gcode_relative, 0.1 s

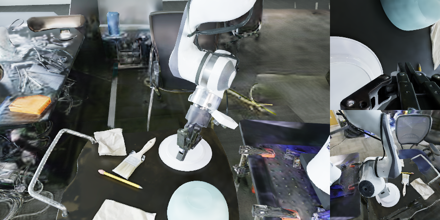R 402 -102 66, 36 51 -78, 48 61 62, 7. Camera 406 464 633, 7 -82 -57, -100 -8 0

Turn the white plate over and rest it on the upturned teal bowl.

G91 G1 X0.1 Y-0.6 Z-0.7 A0.0 B0.0 C0.0 S7.8
